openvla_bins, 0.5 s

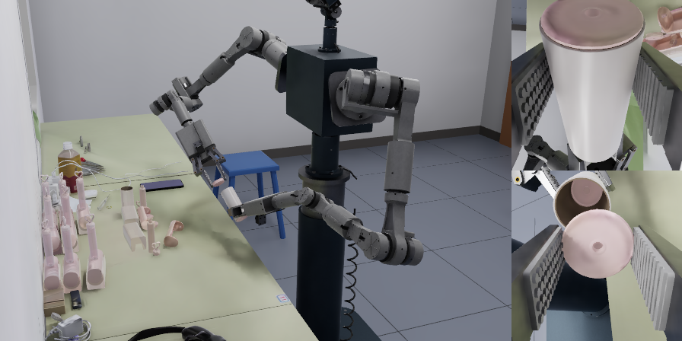R -122 28 1872, 46 84 -29, -88 47 -4, 38. L -54 120 1818, -57 16 81, -78 21 -59, 41. Base. Camera 846, 0 -94 -34

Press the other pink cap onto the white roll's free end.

133 125 127 123 132 124 84 128 128 128 128 128 128 95 128 128 128
